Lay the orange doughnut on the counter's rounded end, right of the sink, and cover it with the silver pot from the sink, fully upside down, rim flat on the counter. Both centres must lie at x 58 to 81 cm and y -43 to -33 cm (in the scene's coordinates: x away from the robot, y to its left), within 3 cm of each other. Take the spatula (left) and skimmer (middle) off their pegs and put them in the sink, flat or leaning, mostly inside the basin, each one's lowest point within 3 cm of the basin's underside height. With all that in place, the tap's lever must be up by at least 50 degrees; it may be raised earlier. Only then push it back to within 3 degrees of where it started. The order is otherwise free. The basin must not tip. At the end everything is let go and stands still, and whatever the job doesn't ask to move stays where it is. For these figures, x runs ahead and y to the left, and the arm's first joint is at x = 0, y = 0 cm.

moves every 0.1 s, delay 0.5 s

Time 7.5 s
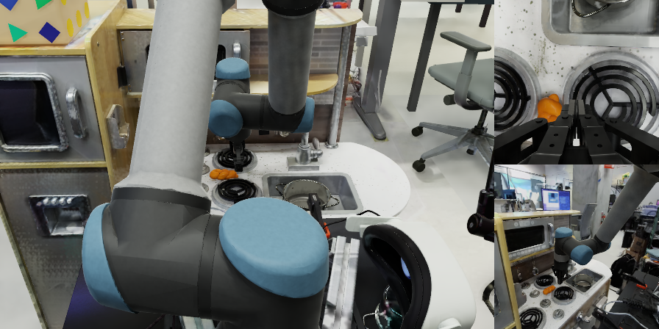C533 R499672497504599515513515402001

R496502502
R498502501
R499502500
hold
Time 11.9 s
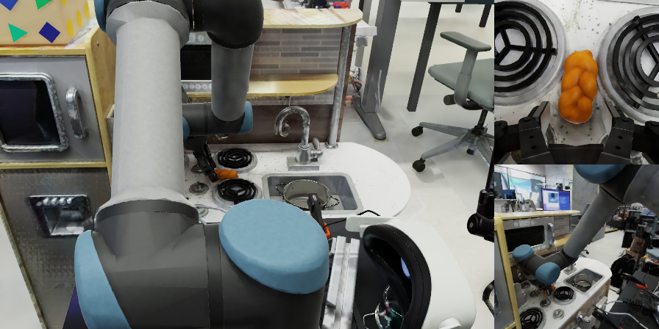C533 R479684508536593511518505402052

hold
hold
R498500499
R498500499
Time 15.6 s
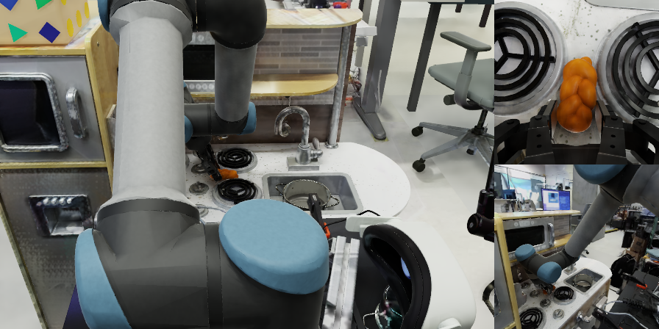C533 R481684508536593511517505402037

R585474459493464511490
R597476467491456512490
R604478474490451513490
R609482482491450512490
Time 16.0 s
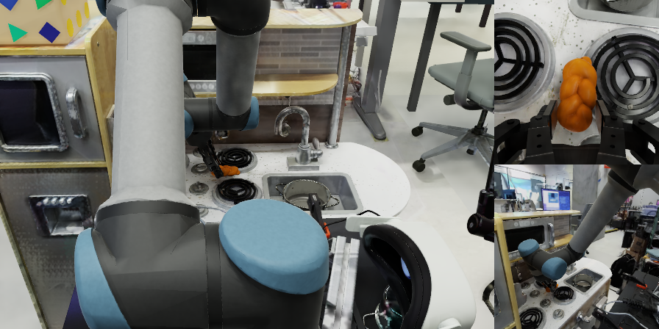C533 R485676500535593512524504403037

R612485488493450510490
R614489494495451507490
R616492499497452504490
R617495502499452502490
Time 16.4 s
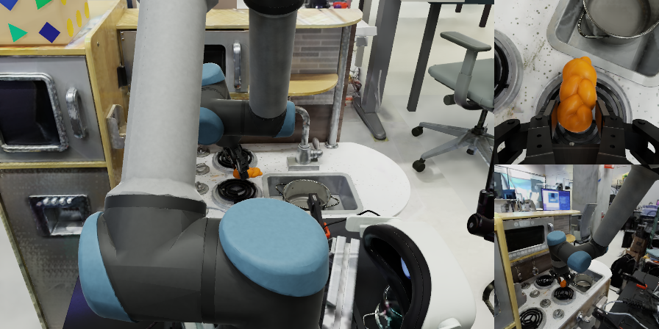C533 R504671490522597514553500415037

R618496505500453501490
R617499509501454501490
R616501511502454501490
R612505520505455501490
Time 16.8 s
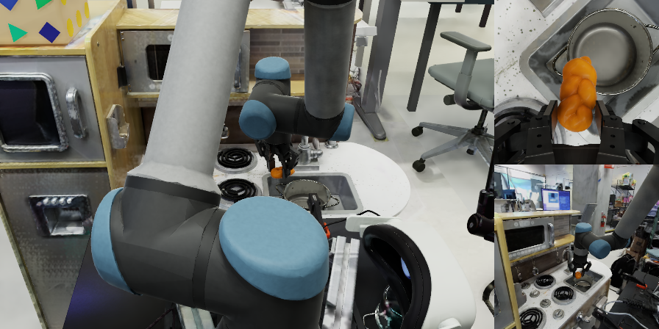C533 R526669488509599514580501440036

R608508528508456502490
R601512542512458504490
R595516553516459506490
R582520554517465506490
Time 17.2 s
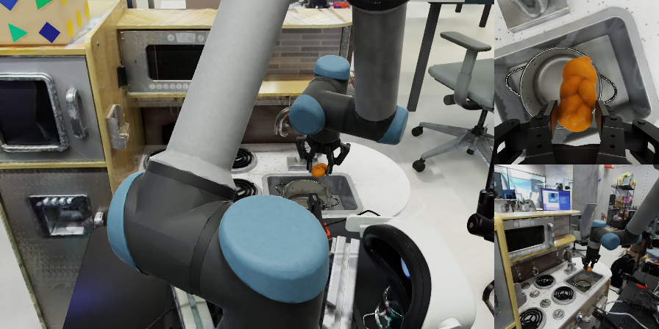C533 R556668489501599515598502482036

R570523551516470506490
R553526539513478505490
R539529527509485504490
R527531515506492502490
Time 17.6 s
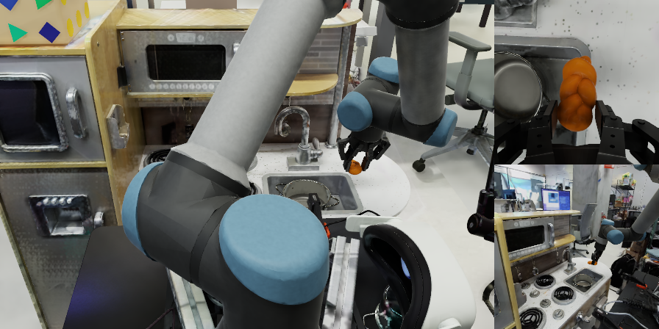C533 R577670496493598520599504515036

R519533507503496501490
R515526502
R512518499
R511510498
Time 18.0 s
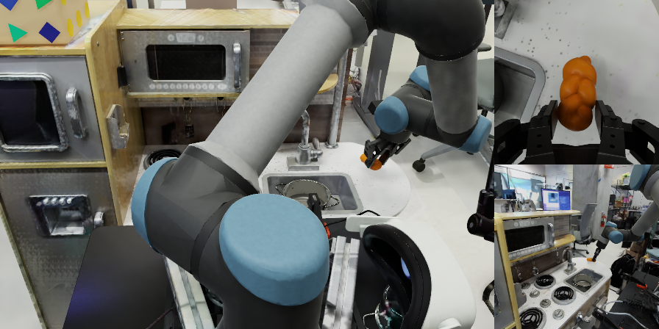C533 R593676510480594529590505544036

R510505498
R510503497
R510501497
R509501497
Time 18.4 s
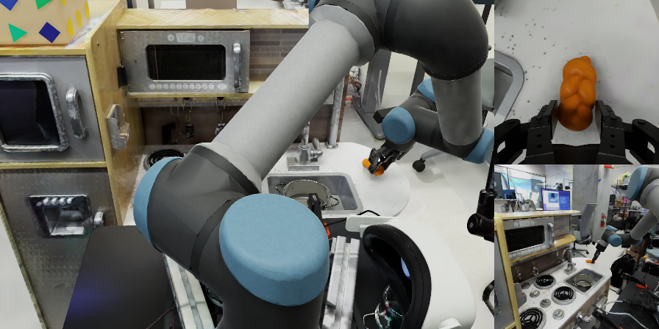C533 R595683512478593530588505548036

R507500498
R505500499
R502500500
hold
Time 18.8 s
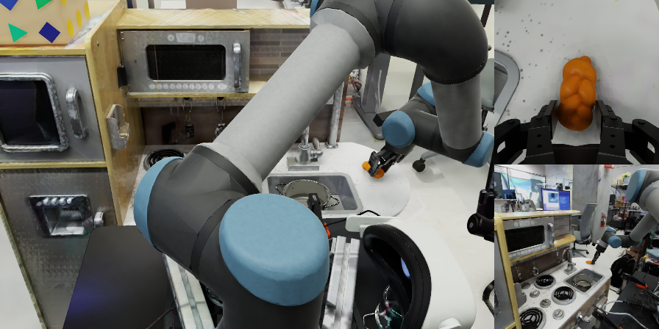C533 R596684512478593530588505548036

hold
R498500501
R498500500
R498500500
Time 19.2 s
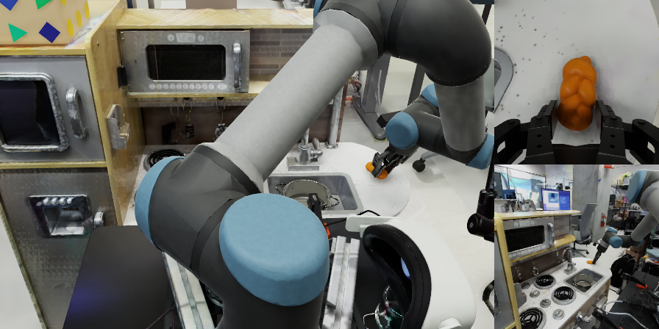C533 R598684512478593531588505547036

R498500500
R498500500
R498500500
R498500500
R498500500
R498500500
R498500500
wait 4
R499499501500500500516
R499499501500500500516
R499499501500500500516
R499499501500500500516
R500499501500500500510
hold
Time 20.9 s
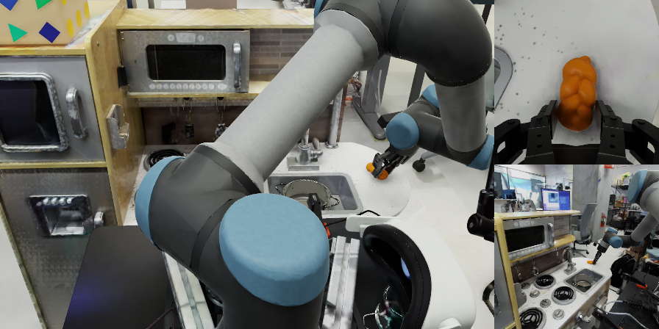C533 R598684511478593531588505547036

hold
hold
hold
R501499501
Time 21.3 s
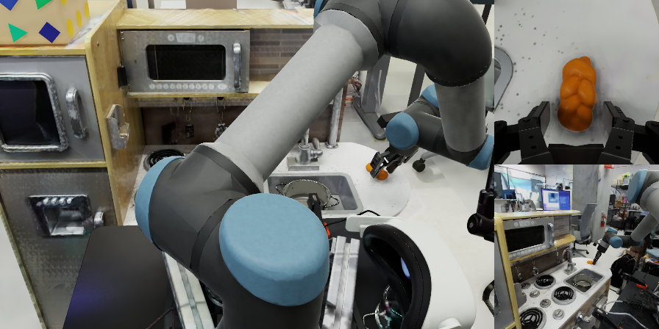C533 R598684511478593531588505547052

R501499501
hold
R500487499
R499475497
R492469491500500499500
R485467485499500498500
R467478472497501495500
R450489460496502492500
R432499452494503490500
R420506448493504488500
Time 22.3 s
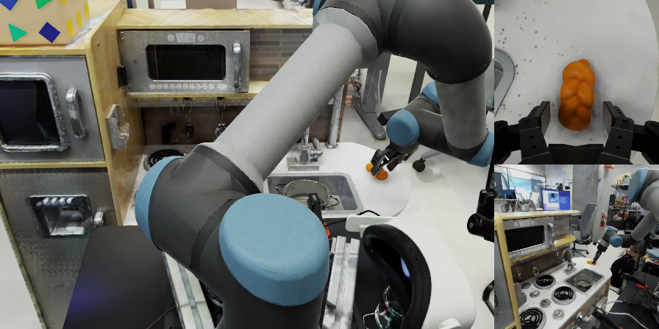C533 R598680512479593531588505547052

R410510451491504488500
R404512455489504488500
R399512462487504488500
R396513468486503488500
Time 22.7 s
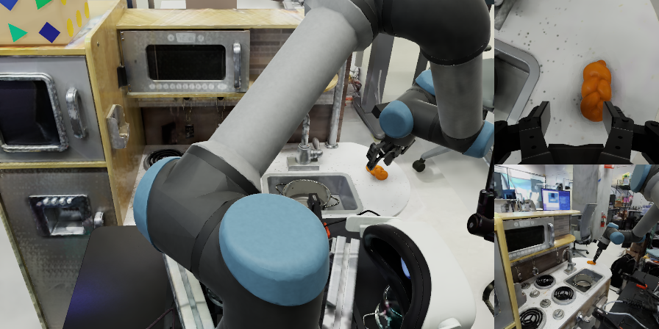C533 R590675505483594529589502546052

R397513473486503488500
R398513477486503489500
R414511481488502491500
R429509485490502493500
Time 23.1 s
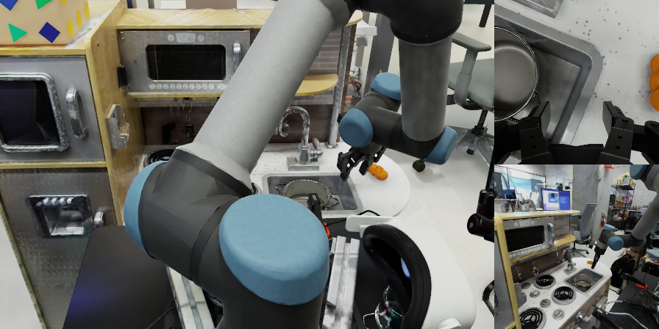C533 R568677495494597521590496543052

R452506488493501495500
R471504492495501497500
R484503494497500498500
R492503495
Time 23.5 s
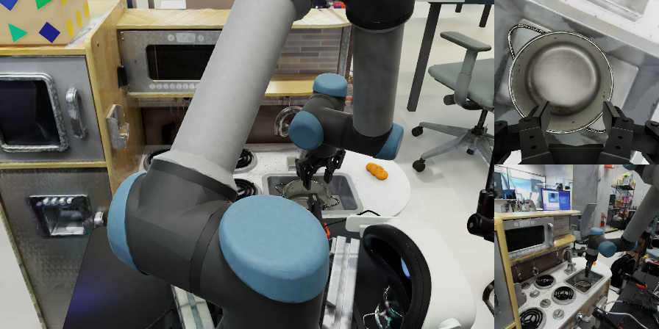C533 R543680489504599510591493541052

R496502496
R498502497
R498502497
R499502498
